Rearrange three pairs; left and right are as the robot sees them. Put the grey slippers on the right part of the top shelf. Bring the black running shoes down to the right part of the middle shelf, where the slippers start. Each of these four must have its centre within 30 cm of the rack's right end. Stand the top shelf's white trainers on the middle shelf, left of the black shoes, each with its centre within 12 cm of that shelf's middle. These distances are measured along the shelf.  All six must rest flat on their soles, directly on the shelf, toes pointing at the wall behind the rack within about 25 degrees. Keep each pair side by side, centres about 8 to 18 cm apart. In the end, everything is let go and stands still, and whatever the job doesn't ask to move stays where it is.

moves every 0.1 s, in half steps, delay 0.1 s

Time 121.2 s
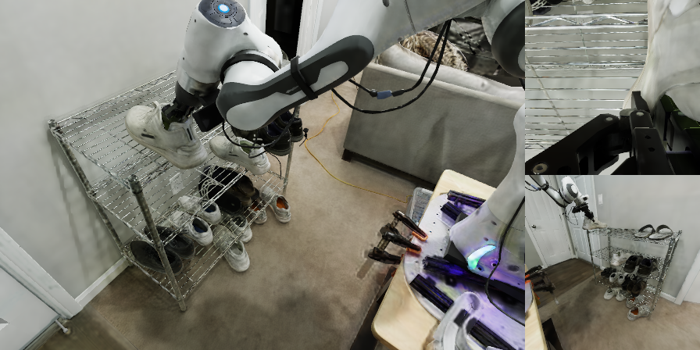C544 R451604406461584539435505424011e583517348

R509482497
R507488496
R506496500
R506504502
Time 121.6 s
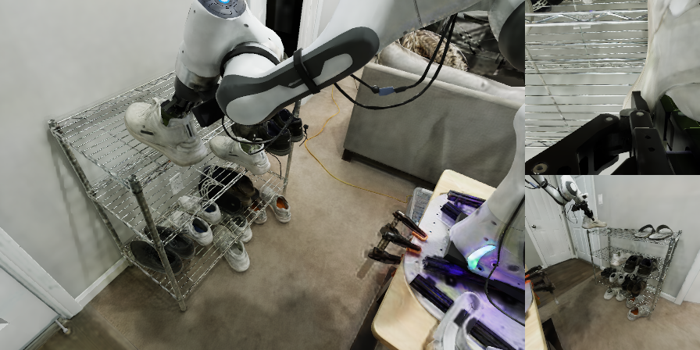C544 R451601405461584539435505425011e584516348

R506506502
R506506502
hold
hold
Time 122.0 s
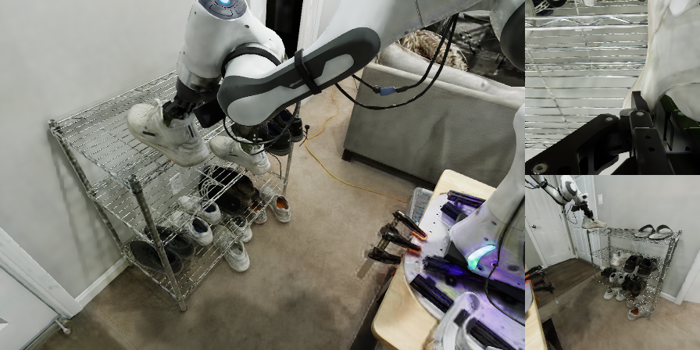C544 R452602406462584539434505425011e585516348

R498496501
R496496501
R496498501
hold
